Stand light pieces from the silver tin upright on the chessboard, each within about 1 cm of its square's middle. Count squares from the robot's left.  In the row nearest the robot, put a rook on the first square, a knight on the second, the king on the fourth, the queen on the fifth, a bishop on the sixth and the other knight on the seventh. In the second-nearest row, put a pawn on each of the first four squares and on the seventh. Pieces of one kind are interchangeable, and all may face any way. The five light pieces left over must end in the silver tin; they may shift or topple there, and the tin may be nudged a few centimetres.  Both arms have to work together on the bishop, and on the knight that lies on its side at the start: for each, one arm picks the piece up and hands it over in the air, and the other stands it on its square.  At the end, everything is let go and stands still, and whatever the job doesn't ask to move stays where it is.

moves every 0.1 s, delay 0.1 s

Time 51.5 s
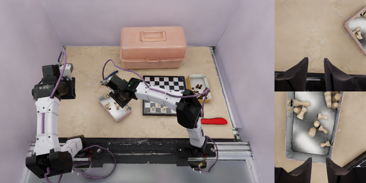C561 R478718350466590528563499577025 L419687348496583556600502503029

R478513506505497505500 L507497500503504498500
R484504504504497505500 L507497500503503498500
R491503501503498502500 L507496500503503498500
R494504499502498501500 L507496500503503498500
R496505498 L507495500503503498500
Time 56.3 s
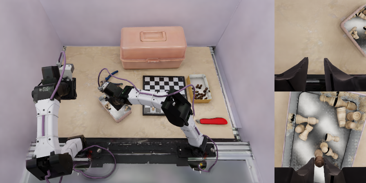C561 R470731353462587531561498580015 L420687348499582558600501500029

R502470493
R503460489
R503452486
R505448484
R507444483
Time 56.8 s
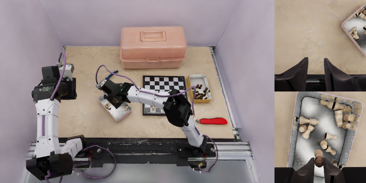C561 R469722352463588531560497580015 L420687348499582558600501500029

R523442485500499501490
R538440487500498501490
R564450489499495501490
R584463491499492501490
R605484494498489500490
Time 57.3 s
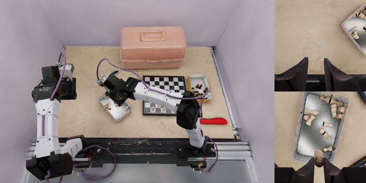C561 R483707349462587530557497582015 L420687348499582558600501500029

R610494496499486501490
R606500494499482503490
R600500493500480504490
R588501492501479505490
R581504489501479505490
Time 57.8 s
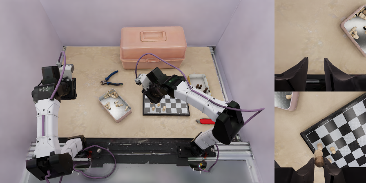C561 R529706352462588527551496586015 L420687348499582558600501500029

R562511485499479503490
R546516482497481503490
R521523481497483503490
R505527480496486504490
R496530482497490504490
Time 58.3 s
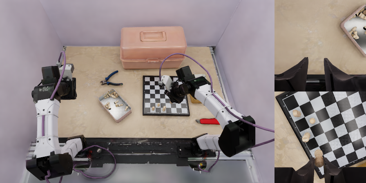C561 R550713351460589520539497592015 L420687348499582558600501500029

R493528490500494505490
R492527495501496505490
R492527496501497505490
R491521498501497506490
R491519497500497505490
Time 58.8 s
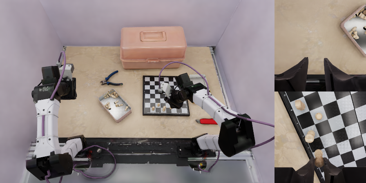C561 R550723350459589519536497593015 L420687348499582558600501500029

R492512496499497505490
R492507495499498505490
R493505493498498505490
R494505491497498504490
R494505490497498504490
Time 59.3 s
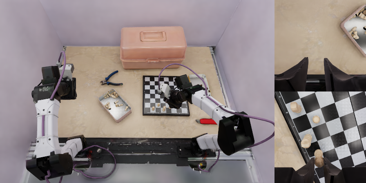C561 R549724351458588521536495593015 L420687348499582558600501500029

R495506489496498504490
R495505491497498503490
R496502494498499503490
R497499498
R498499499
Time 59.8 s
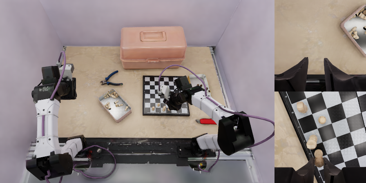C561 R548726349455587517534499594015 L420687348499582558600501500029

hold
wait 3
R501500500
R501502500
R501504500
R501505501
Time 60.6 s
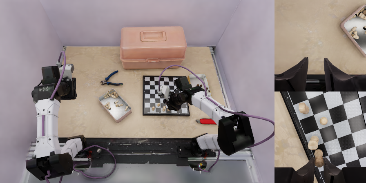C561 R548727349454587517534500594015 L420687348499582558600501500029

R500505502
R500504502
R500503502
R501503501
R501502501
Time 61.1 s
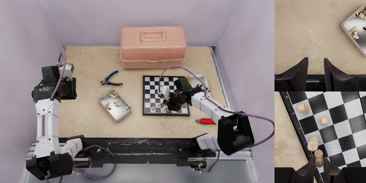C561 R548727349454587518534499594015 L420687348499582558600501500029

R501502501
R501502501499500499519
R501502500499500499519
R501502500499500499517
hold
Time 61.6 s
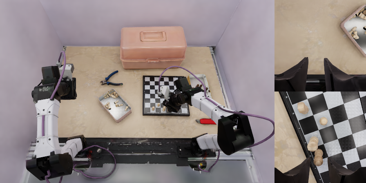C561 R548728349454587517534499594033 L420687348499582558600501500029

hold
hold
hold
R500495501
R500491501
R500482501
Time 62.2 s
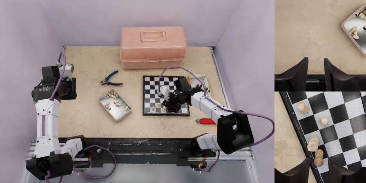C561 R548728349454587517534500594033 L420687348499582558600501500029

R500473501
R501466500
R502464497
R497466495501499500500
R491470494501497501500
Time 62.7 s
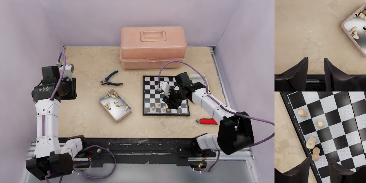C561 R547718351454587518534499594033 L420687348499582558600501500029

R470475496501492505500
R452478498502487508500
R427479502502481513500
R409482506501478517500
R393483511500475522500
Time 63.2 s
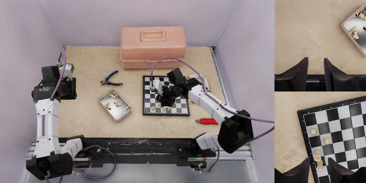C561 R529712350445583509515499599033 L420687348499582558600501500029

R383481514501473526500
R380484514500472528487
R380486512499472528487
R389494508498473526490
R398499504497475524500
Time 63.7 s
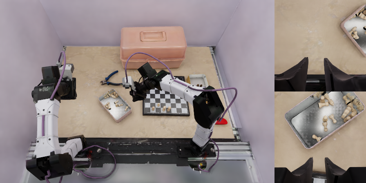C561 R486713356427566485482503598021 L420687348499582558600501500029

R419508498497479520500
R435514495498483517500
R458512493499488512500
R473507494501492510500
R483496496502495508500
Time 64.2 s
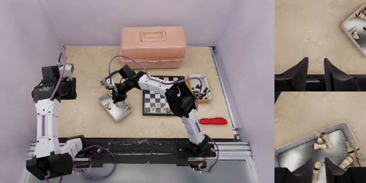C561 R464724356423555469465505594021 L420687348499582558600501500029

R488489498502497508500
R491490497502497506500
R493492496501497505500
R495493494500497503500
R495493494499497503500
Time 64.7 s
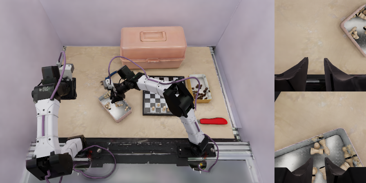C561 R462723357421553469465501594021 L420687348499582558600501500029

R496494495500498503500
R497495496
R498496499
R500498499
R502499499
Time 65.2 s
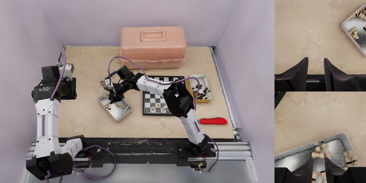C561 R460721355420550468462500593021 L420687348499582558600501500029

R502499499
R502498500
R500496501
R500495501
R500495501
R500495501
R500495501
R498499500500500500500
R495502499
R490509497501499500500
R486514495
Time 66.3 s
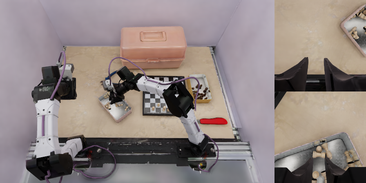C561 R460722354420551467462500593021 L420687348499582558600501500029

R486517496
R487521498
R489527501499501497500
R491531502498502496500
R492532502498502496500
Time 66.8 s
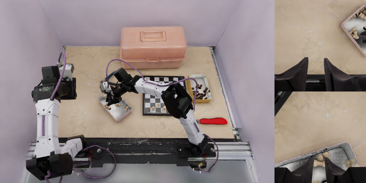C561 R456722352420549466460498591021 L420687348499582558600501500029

R492529502499502496500
R492526503500502497500
R492526503500502497500
R493526504500503497500
R495525505499503496500
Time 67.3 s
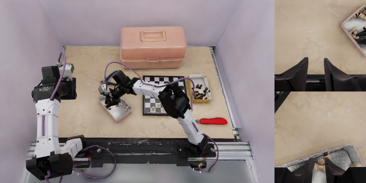C561 R454726351420549465459498591021 L420687348499582558600501500029

R496523505499503496500
R498522505499502496500
R498521505499502496500
R498520505500502496500
R498520505500502496500
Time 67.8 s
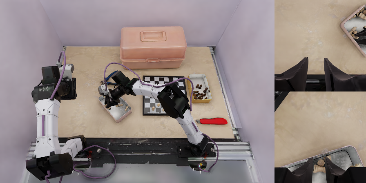C561 R453727351420549465459498591021 L420687348499582558600501500029

R499520504499502496500
R500514502499502497500
R500505501
R499497501
R499495500
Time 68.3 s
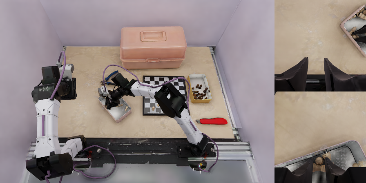C561 R454733352422552466461501592021 L420687348499582558600501500029

R498495500
R499495500
R499495500
R499495500
R500496500
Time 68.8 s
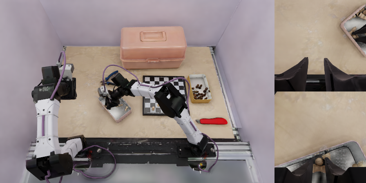C561 R453733352421552467461501592021 L420687348499582558600501500029

R500496500
R500496500
R500496500
R500496500500499501485
R500496500500499501485
R500496500500499501490
R500497500
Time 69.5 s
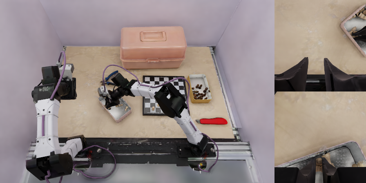C561 R453733352421552467461501592010 L420687348499582558600501500029

R500497500
R500497500
R500492501
R500488501
R501478503
R502471505
R503462506
R504456508
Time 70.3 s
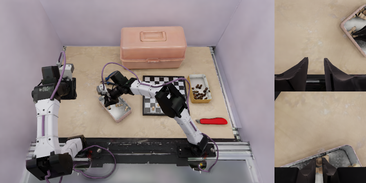C561 R451726353421551467461500592010 L420687348499582558600501500029

R506458506
R509463505
R519464503498502497490
R528461501498505497490
R546463499498510497490
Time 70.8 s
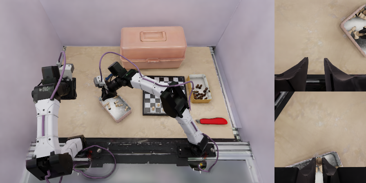C561 R452710355420550467462499592010 L420687348499582558600501500029

R559467500498514498490
R577484501498520497490
R583495508499525499490
R594511511500529499490
R599517513501532500490
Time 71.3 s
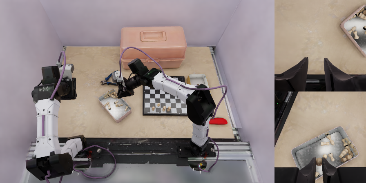C561 R482700352415551483481502598010 L420687348499582558600501500029

R604520515502534500490
R606521515502534500490
R606517514502534500490
R606516511501533500490
R599516507499529500490
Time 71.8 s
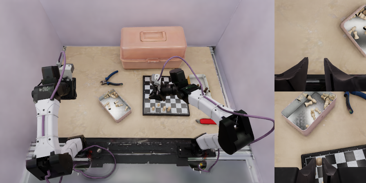C561 R526704357416549524526498596010 L420687348499582558600501500029

R593518501497525500490
R577523494495518499490
R566528488493514500490
R545531485492508500490
R530532485493504501490
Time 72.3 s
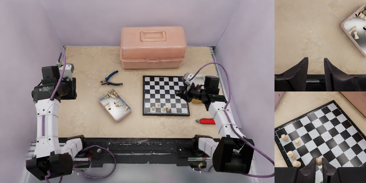C561 R558705361429547552556495583010 L420687348499582558600501500029

R513536486494500502490
R503540488494498502490
R498545491494498502490
R498545496495498502490
R499542498497499501490
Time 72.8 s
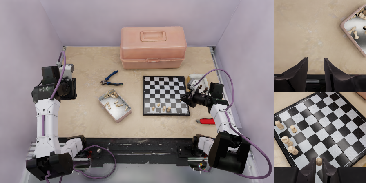C561 R564714358430549552559498581010 L420687348499582558600501500029

R499538499
R499531499
R499526500
R499519499
R498516497
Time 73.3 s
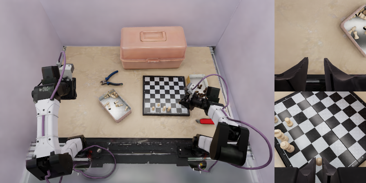C561 R564724359430549552559497581010 L420687348499582558600501500029

R498514495497499501490
R497515494496499502490
R497515493495499502490
R497516492495499502490
R497514492495499502490
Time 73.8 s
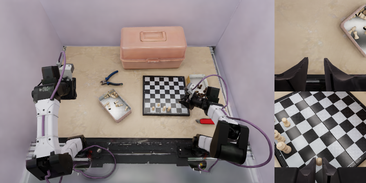C561 R564724359430548553559497581010 L420687348499582558600501500029

R498507495
hold
hold
hold
hold
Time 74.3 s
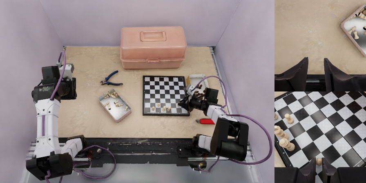C561 R563727357429549550558501582010 L420687348499582558600501500029

hold
R501502500 L514500501500506500500
R501504500 L529500502499512500500
R501506500 L561502504497524500500
R501507500 L584504506495533500500
R501506500 L598514508494537501491
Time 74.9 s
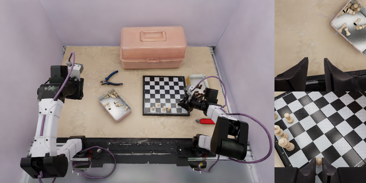C561 R563728357429549550558501582010 L433687349510582556598501481029

R501503500 L599524510494537502491
L577539513497527502493
L558547517501518500500
R501501499500500499519 L531553519504508499500
R501501499500500500519 L517557517504503499500
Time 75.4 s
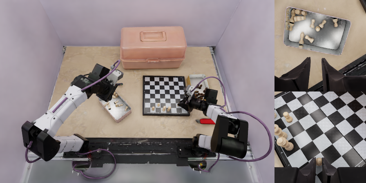C561 R563729358429549550558500582011 L467703351530588537579499439021

R501492499500500500517 L510552517504500498500
R500482499 L509546517505500498500
R500461499 L508534515506500498500
R500439501 L507526513505500498500
R502414504500506499500 L505514510505500498500
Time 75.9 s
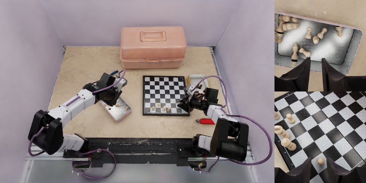C561 R563721359429548551557498582028 L469720354530588538579499439021

R501403500496511499500 L503508507504500499500
R504424501489532498500 L501506503
R508450504482550498500 L499506501
R514492509477567500500 L499507499
R526512519476580500500 L498507498
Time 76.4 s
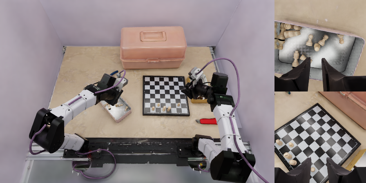C561 R561692362442550564571493570028 L470720356531586541579500439021

R535515523482575499500 L498506498
R537507525490567498500 L499503499
R534496520498550498500
R528490513503534499500
R521488508505522499500
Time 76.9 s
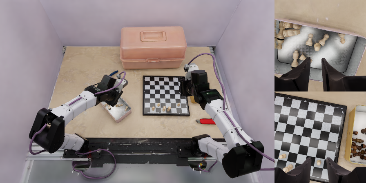C561 R565700366488568572599500516028 L469722356531586541580500439021

R514489506505514499500
R510489506505510499500
R508490505505508499500
R507490505504507499500
R507490505504507499500
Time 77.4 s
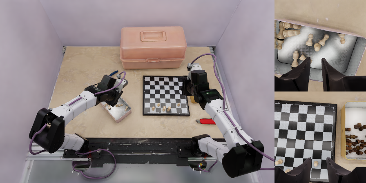C561 R567700366495568573600500506028 L469722356531586541580500439021

R507491505504507499500
R507491505504507499500
R506491505504506499500
R504491505504504499500
R502491504504502500500
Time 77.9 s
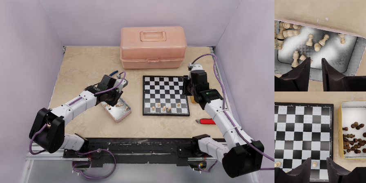C561 R569700367499567574600499502028 L469722356531586541579501439021

R501492504503501500500
R500493503
R499494502
R499497501
hold
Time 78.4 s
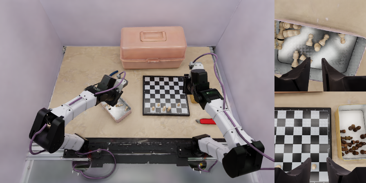C561 R569698368501565576600499500028 L469722356531586541579501439021

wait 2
L500504500
L500507500
L501515501
L503518504
L504516506
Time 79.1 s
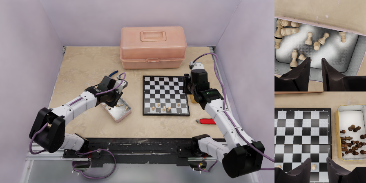C561 R569697368501565576600499500028 L469726355530587539579500439021

L505513507
L505509509502500498500
L505509508502500498500
L505509507
L504508506
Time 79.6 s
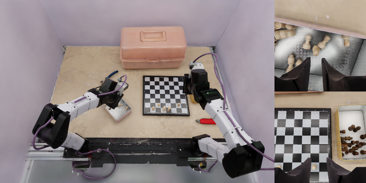C561 R569697368501565576600499500028 L469731355529587539579500439021

L503507507
L504507507
L503506506
L503504505
L502501505
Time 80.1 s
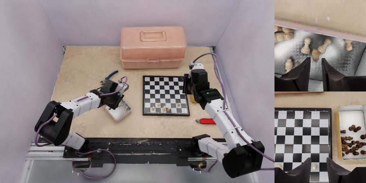C561 R569697368501565576600499500028 L470734356530587539579500439021

L502499505
L502500504
L501500503
L501500503
L501500502
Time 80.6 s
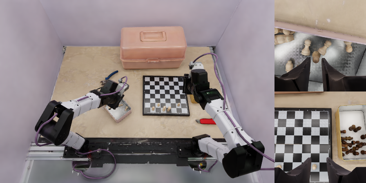C561 R569697368500565576600499500028 L470734357530587540579500439021

hold
hold
hold
hold
L500500500500500500486
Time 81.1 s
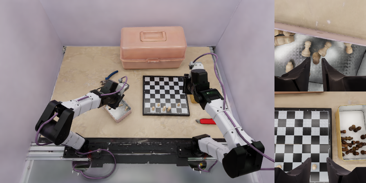C561 R569697368500565576600499500028 L470734357530586540579500439021

L500500500500500500486
L500500500500500500491
hold
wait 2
R513493494498500500500 L499495500
R526486489496500500500 L498491499
